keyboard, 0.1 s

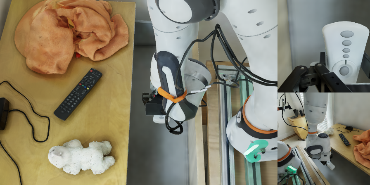R 83 1142 553, 1 100 -1, -100 1 2, 57. Camera 1033, 0 88 48, 100 0 0

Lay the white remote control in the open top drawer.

> f10 s1 x40
